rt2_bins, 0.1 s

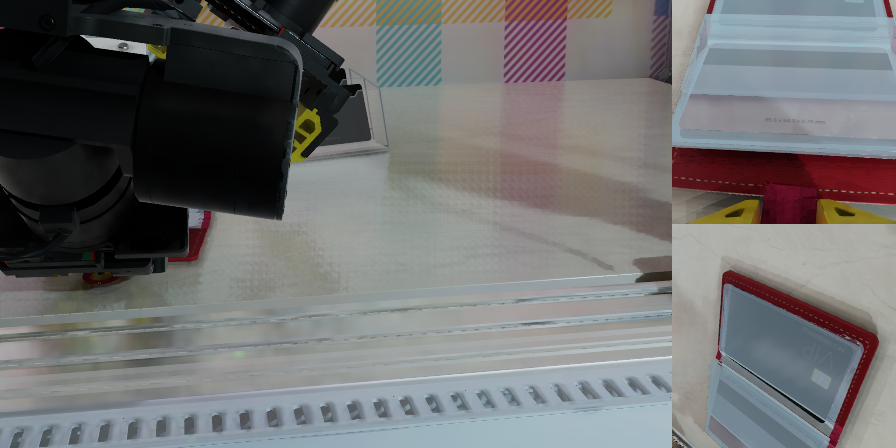R 245 55 64, -5 59 -80, 10 -80 -60, 91. L 107 118 16, 80 -2 -60, -4 -100 -1, 20. Camera -390 60 180, 94 -14 -30, -15 -99 -1

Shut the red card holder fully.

0 128 128 126 128 128 127 2 128 128 128 129 124 128 217
